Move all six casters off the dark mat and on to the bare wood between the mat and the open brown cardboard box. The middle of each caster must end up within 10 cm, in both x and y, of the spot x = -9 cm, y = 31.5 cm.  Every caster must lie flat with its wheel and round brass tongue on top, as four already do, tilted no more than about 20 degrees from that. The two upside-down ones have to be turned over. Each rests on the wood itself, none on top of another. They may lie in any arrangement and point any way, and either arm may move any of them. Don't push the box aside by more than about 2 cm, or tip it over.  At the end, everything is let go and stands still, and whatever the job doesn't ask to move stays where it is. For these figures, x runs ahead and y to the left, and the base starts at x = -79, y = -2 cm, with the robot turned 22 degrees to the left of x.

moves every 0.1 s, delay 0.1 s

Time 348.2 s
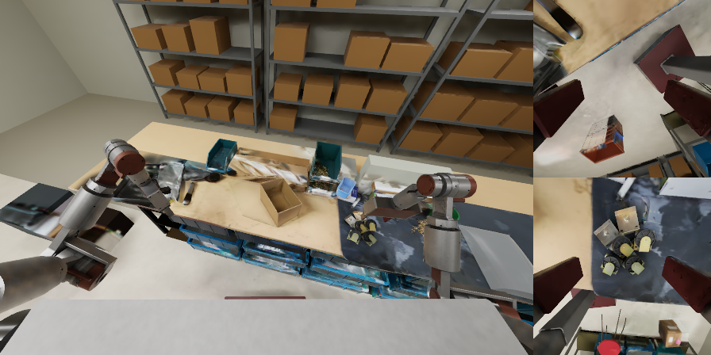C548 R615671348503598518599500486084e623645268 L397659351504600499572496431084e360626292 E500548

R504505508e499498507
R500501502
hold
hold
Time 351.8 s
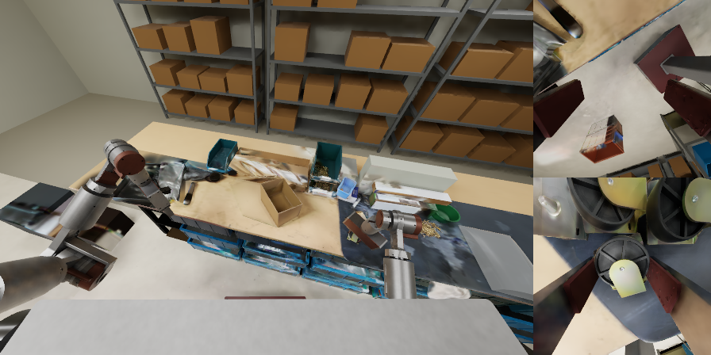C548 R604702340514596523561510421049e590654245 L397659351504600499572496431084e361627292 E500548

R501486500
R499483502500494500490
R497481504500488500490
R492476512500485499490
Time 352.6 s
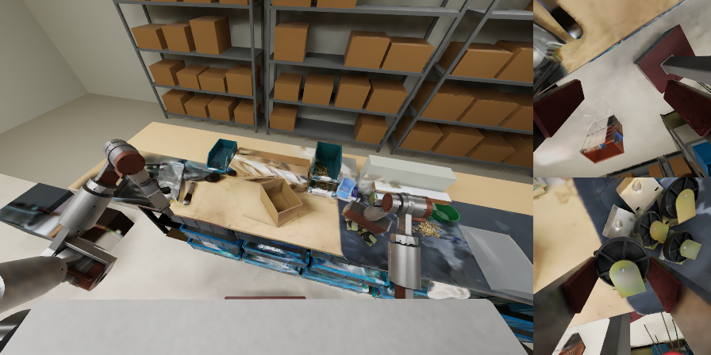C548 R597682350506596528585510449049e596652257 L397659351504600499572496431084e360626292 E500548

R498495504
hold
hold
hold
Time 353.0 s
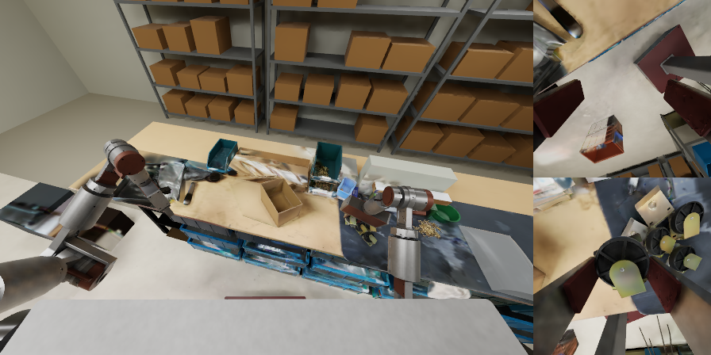C548 R596680351505596529586510451049e596651262 L397659351504600499572496431084e361626292 E500548

R496503506e498499504
R487512521e492497511
R476520535500499501490e485494519
R469523540501498501490e482492522
R470521536e484492520
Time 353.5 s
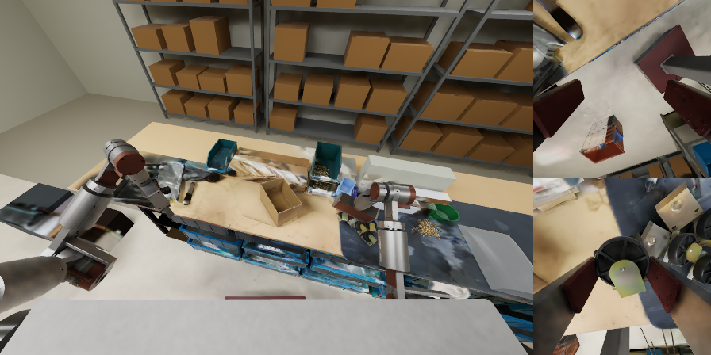C548 R588688363504596529587511452049e592649266 L397659351504600499572496431084e360626292 E500548

R479514523501498499490e489494514
R490504509e495497506
R498500501
hold
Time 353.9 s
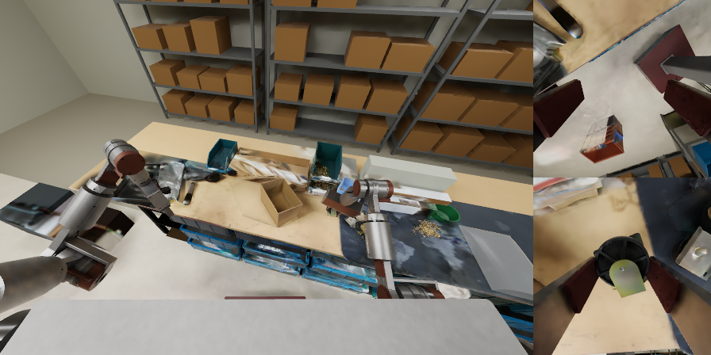C548 R583692369504596529588510453049e589648270 L397659351504600499572496431084e361626292 E500548

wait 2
R499506501
R498512502500501500490
R499513502
R500514500
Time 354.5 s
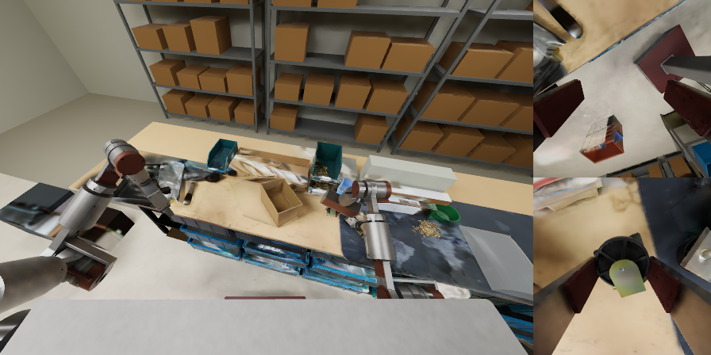C548 R582695370504595530587511453049e589648270 L397659351504600499572496431084e361626292 E500548

R500513500
R500512500
R500509499
R500508499
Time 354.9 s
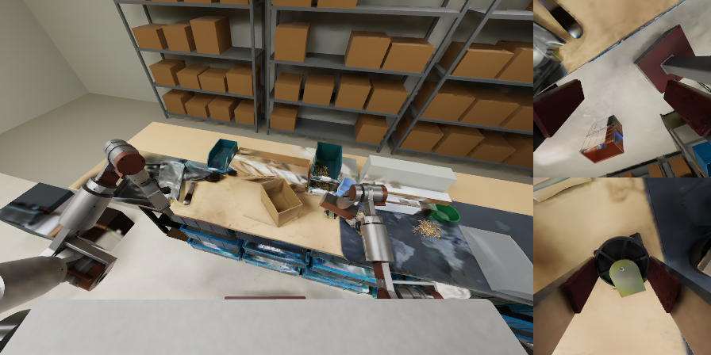C548 R582700370505595530587511453049e589648269 L397659351504600499572496431084e361626292 E500548

R500504500500500500514
R500501500501500500511
R500500500501500500507
hold
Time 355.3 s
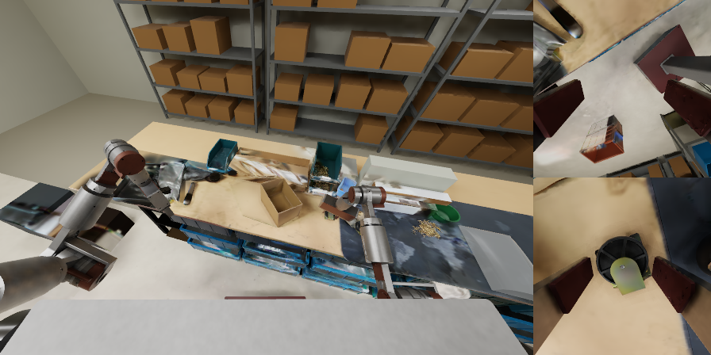C548 R582702369504595530588511453061e589648268 L397659351504600499572496431084e361626292 E500548

hold
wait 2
R500497500
R500494499
R500490499
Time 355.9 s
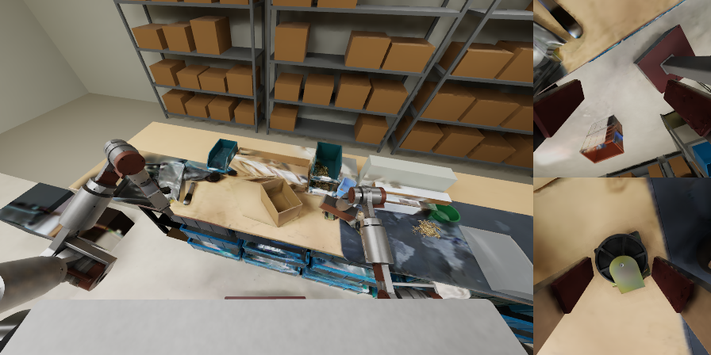C548 R582701369504595530587511453061e589649268 L397659351504600499572496431084e361626292 E500548

R500487498
R501485496499494500500
R502484495498488500500
R512476487498485500500
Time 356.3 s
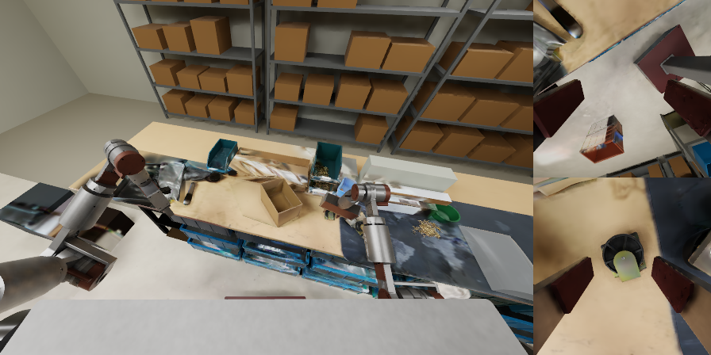C548 R582695367501596529591510461061e592649268 L397659351504600499572496431084e360626292 E500548

R521468479499483500500
R526467476499482500500
R527469473499481500500
R517483484500490500500
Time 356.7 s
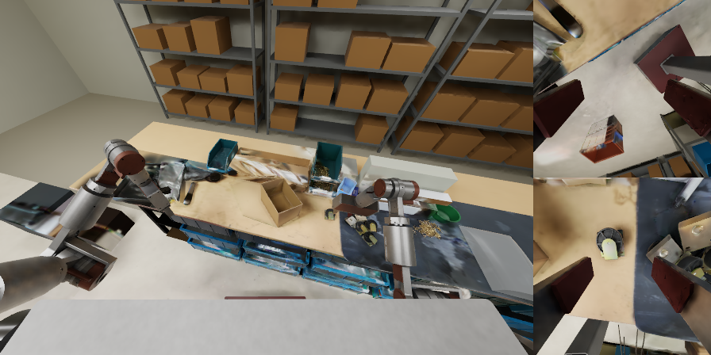C548 R592683356493596526599510488061e602650266 L398661350504600499572496431084e361628290 E500548

R505497496
hold
hold
hold
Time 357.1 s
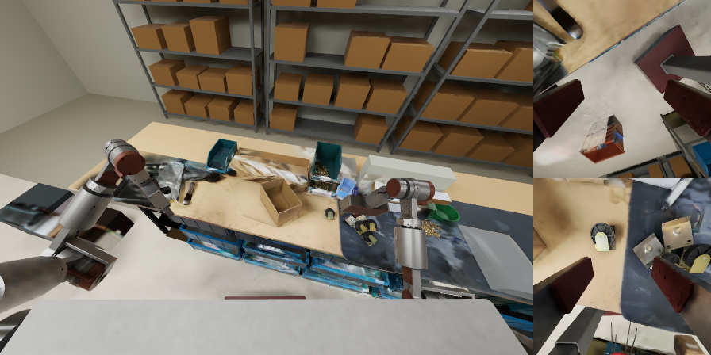C548 R594680356493596527599510489061e607649266 L397659351504600499572496431084e360627292 E500548

R504503497500498500500e504501497
R515511490499493500500e516502488
R529520481498487501500e530503478
R540523473499483501500e540502469
R546522468500481501500e545500462
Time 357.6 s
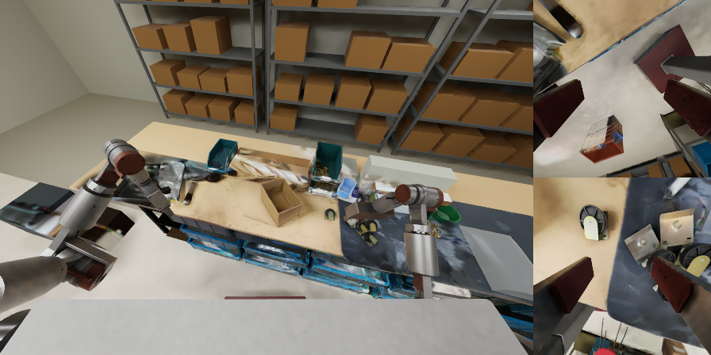C548 R604688348487596524599511508061e617651257 L398661350504600499572496431084e361628290 E500548

R547518467501481501500e546496461
R543511470502484501500e542493464
R535506476502487500500e534492471
R522502485501492500500e521494482
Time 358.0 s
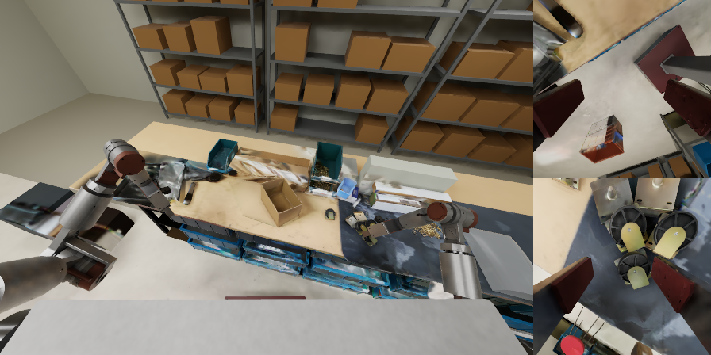C548 R621693336480595522594512533061e632649244 L398661350504600499572496431084e361628290 E500548

R509500494e508497493
R502500499
hold
hold
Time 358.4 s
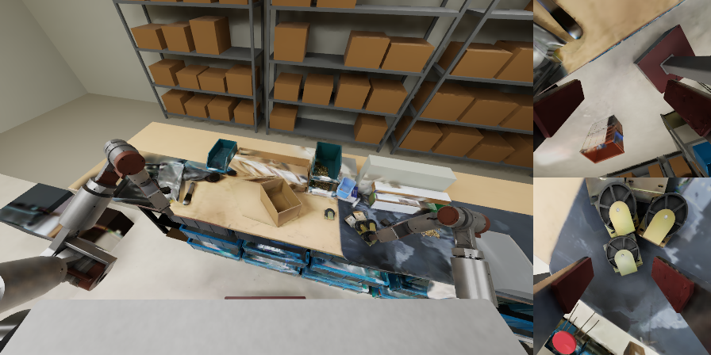C548 R624693334480595522593512536061e636648241 L398661350504600499572496431084e361628290 E500548

hold
R499506502501500500500
R498511504502500500500
R498513504502500501500
R498508502
R498508502
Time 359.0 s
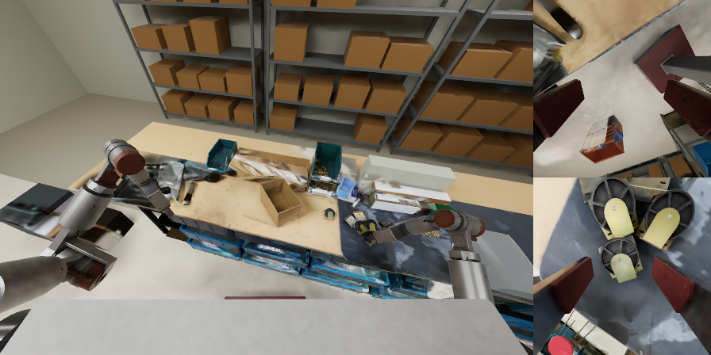C548 R623698336479595524593511536061e635649240 L398661350504600499572496431084e361628290 E500548

R498511503
R497512503
R497511503
R498509502
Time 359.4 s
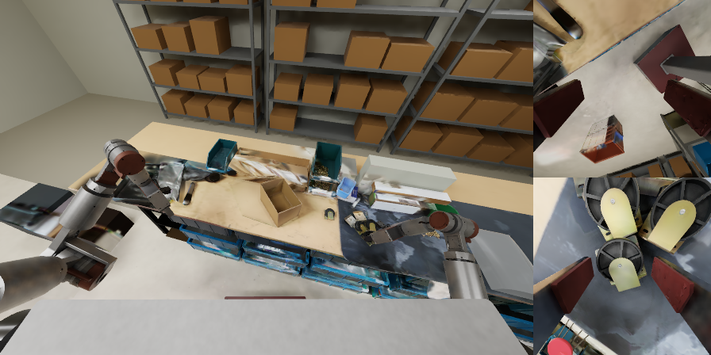C548 R622702337479595524593512536061e634649239 L398661350504600499572496431084e361628290 E500548

R498507502
R499504501500500500460
R500501500500500500460
R500500500500500500460
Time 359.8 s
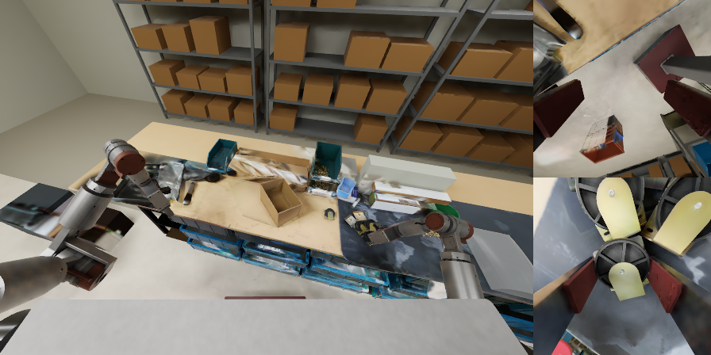C548 R622704337479595524593512536049e633650239 L398661350504600499572496431084e361628290 E500548

R500500500500500500460
R500500500500500500460
R502496498
R504493496
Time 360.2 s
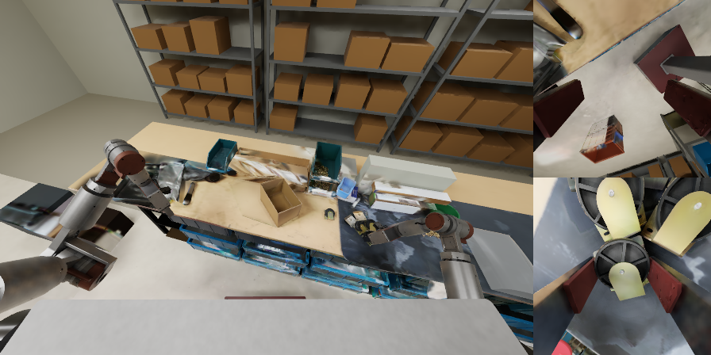C548 R622704337478595524593512536049e633650239 L398661350504600499572496431084e361628290 E500548

R506489494
R508486492
R508484491500494499490
R507483491500488498490
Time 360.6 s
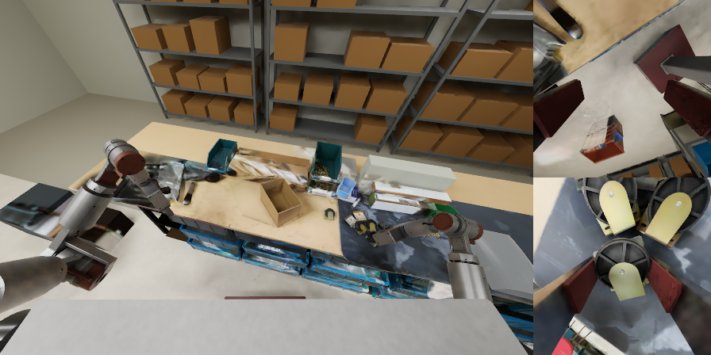C548 R625699334478595523591512540049e636648240 L398661350504600499572496431084e361628290 E500548

R492476500499485498490
R477470508499483498490
R470469513500481499490
R467471514500481499490
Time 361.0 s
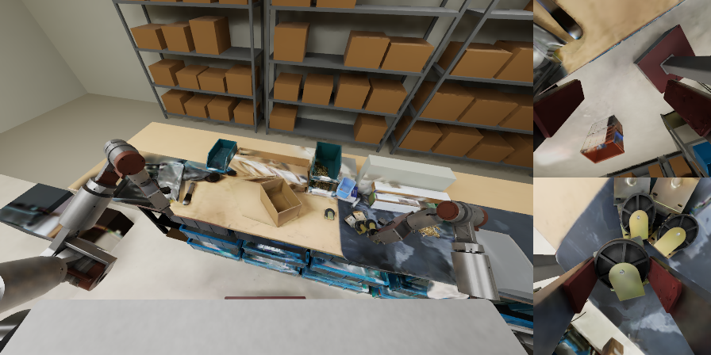C548 R617687335475596516578510562049e640646247 L398661350504600499572496431084e361628290 E500548

R481483509500490499490
R495494504
hold
hold
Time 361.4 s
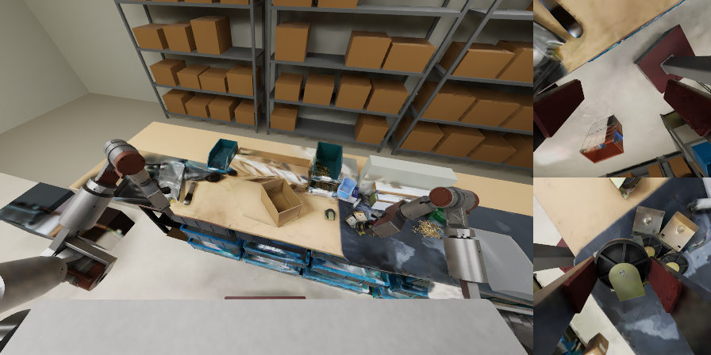C548 R612682338475596514572509569049e638645255 L398661350504600499572496431084e361628290 E500548

hold
R489505506499498501490e493502506
R459515521499494503490e475505523
R423523536499490504490e454506539
R400524543499485503490e440502551
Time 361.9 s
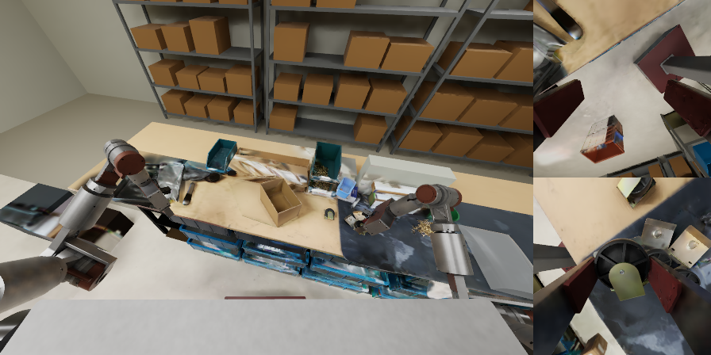C548 R596689346471595510566512574049e628646264 L398661350504600499572496431084e361628290 E500548

R393518542501482501490e435495553
R407509532502484499490e443490544
R441503518501489498490e464491527
R476500507501496499490e486495512
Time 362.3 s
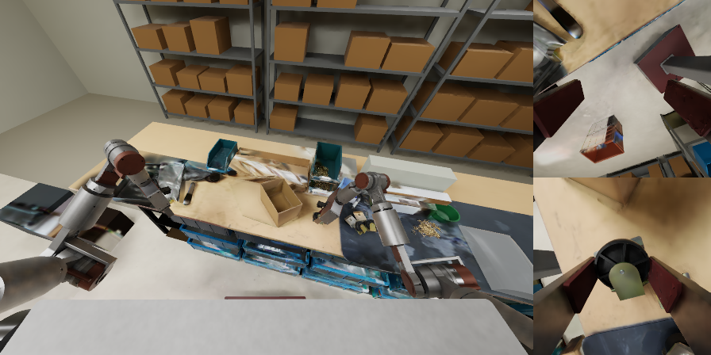C548 R558694359470595504548511587049e609645280 L398661349504600499573496431084e361628290 E500548

R496499502
hold
hold
hold
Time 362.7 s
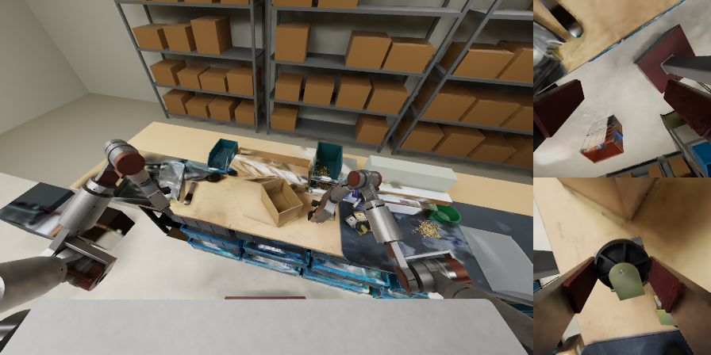C548 R558694359470595505548511587049e606644281 L398661350504600499572496431084e361628290 E500548

R499506500
R499511501500500502490
R499513501
R500513500
R500507500
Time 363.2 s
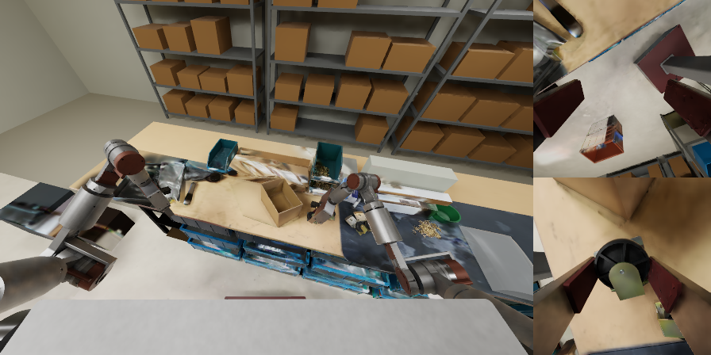C548 R558699360468595505548511587049e606644280 L398661350504600499572496431084e361628290 E500548

R500507500
R500510500
R501510499
R501508499
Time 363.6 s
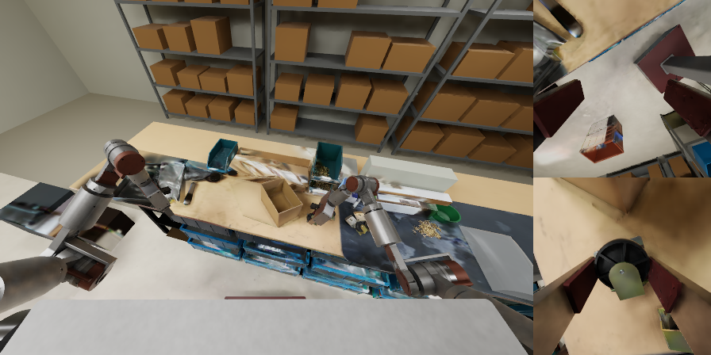C548 R558702360468595505548511587049e606645280 L398661350504600499572496431084e361628290 E500548

R500504500500500500514
R500501500500500500511
R500500500500500500506
hold
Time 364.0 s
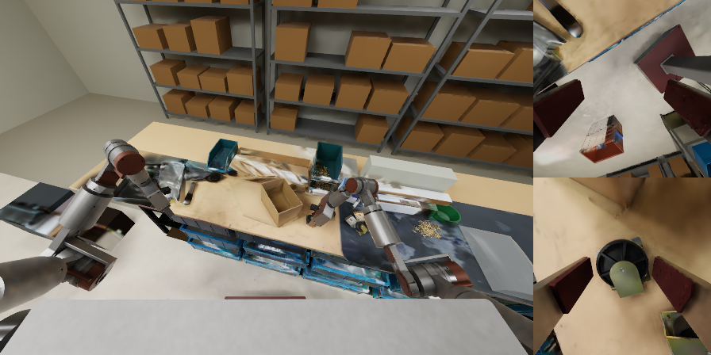C548 R558704360468595505548511587061e606645279 L398661350504600499572496431084e361628290 E500548

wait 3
R501497500
R501493500
R502490500
R503488500
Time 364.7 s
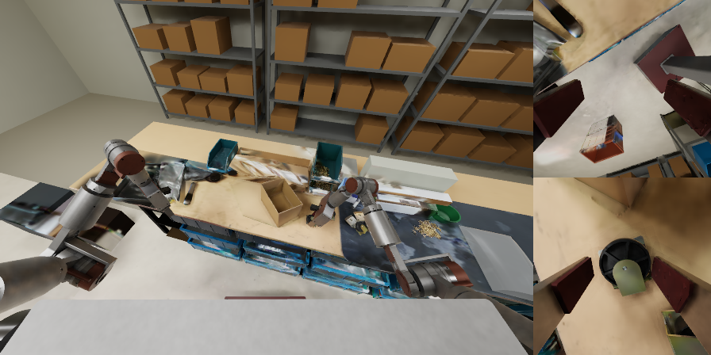C548 R558702359468595504548512587060e607645278 L398661350504600499572496431084e361628290 E500548

R505485500505503501500
R506483500511505503500
R518476497514507504500
R530470494515508505500
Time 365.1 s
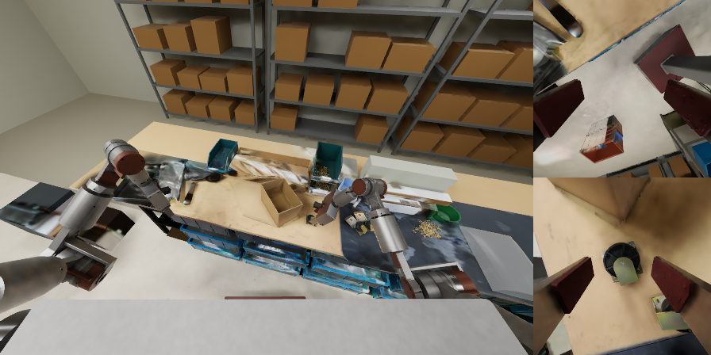C548 R562693360465592520553502585060e611648271 L398661350504600499572496431084e361628290 E500548

R536469492513507504500
R538471491510506503500
R523484495506503502500
R506497498
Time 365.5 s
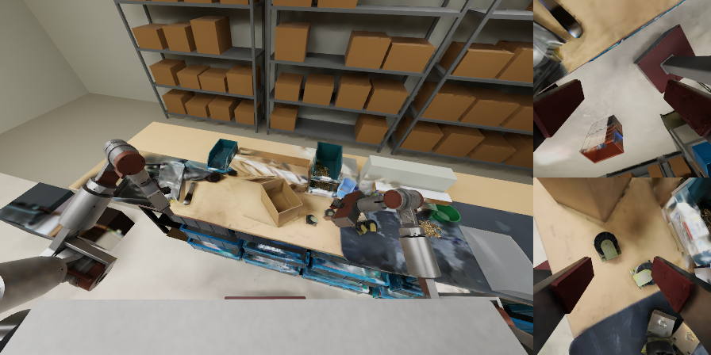C548 R576682357464585537560491579060e620651258 L398661350504600499572496431084e361628290 E500548

hold
hold
hold
R524509495499500500500e513499491
R579525483e542494468
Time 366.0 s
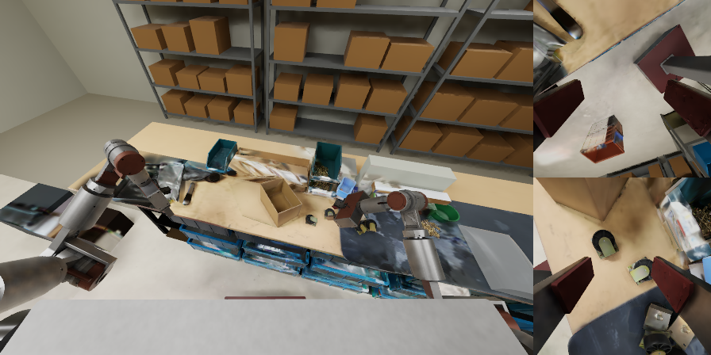C548 R578683357462585537559492580060e626650254 L398661349504600499573496431084e361628290 E500548

R619528474e562486452
R604517476500502500500e551484460
R545504489e522492483
R509501497
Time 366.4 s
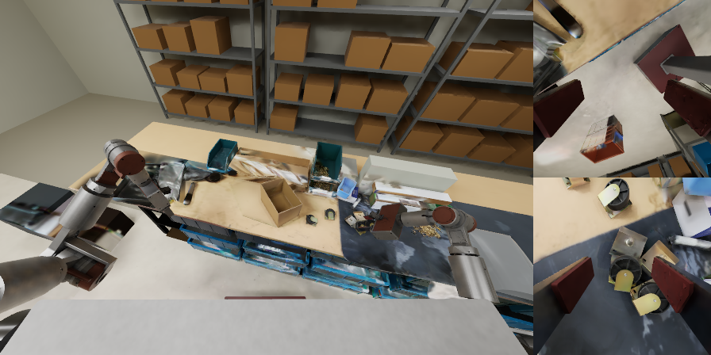C548 R616691348463586537561492579060e641646242 L399661350504600499572496431084e361628290 E500548

hold
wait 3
R497504504500500498500
R494508508499500497500
R492508509499499497500
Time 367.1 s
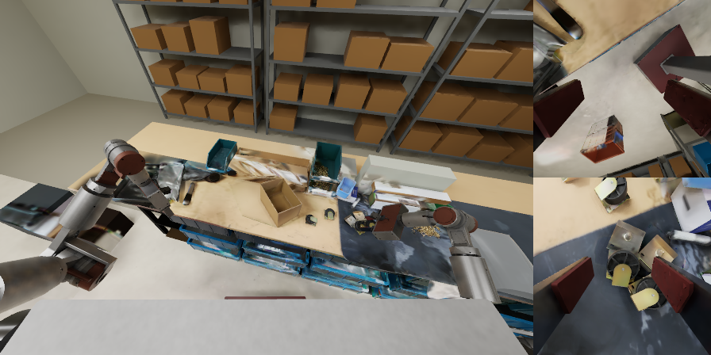C548 R614692350465586537560491580060e641646243 L398661350504600499572496431084e361628290 E500548

R494506506
R495508505
R496511505
R495511505
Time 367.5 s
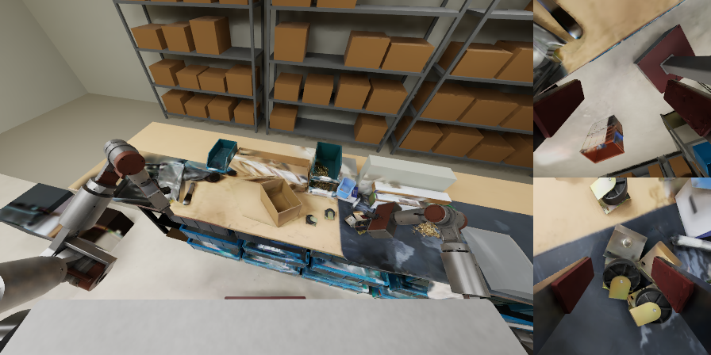C548 R612696352466587536559490580060e639647245 L398661350504600499572496431084e361628290 E500548

R496510504
R500510501
R505510498
R508509496
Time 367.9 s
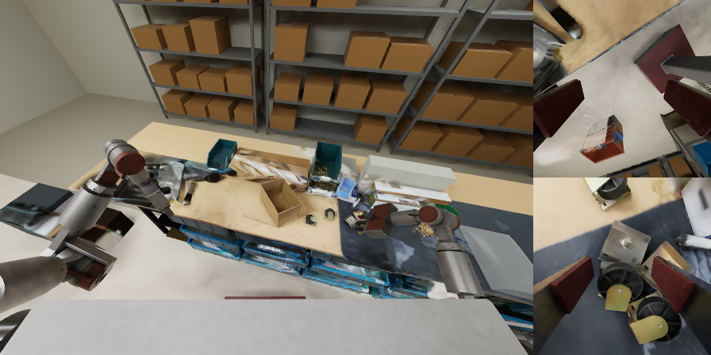C548 R612700353466587536559490580060e638648245 L398661350504600499572496431084e361628290 E500548

R509508494
R506505496
R502502498500500500460
R500500500500500500460
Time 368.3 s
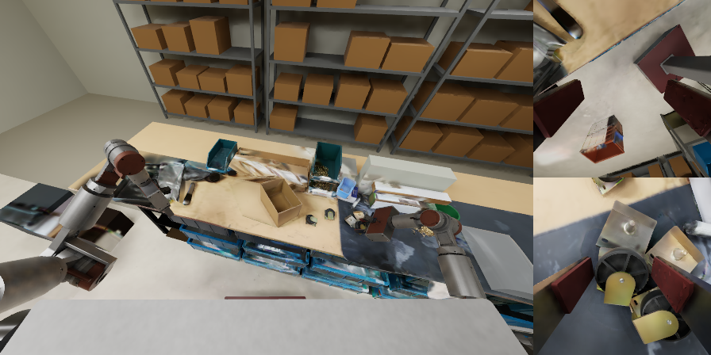C548 R614702351466587536559490580049e638648243 L398661350504600499572496431084e361628290 E500548

R500500500500500500460
R500500500500500500460
R500500500500500500460
R499496500
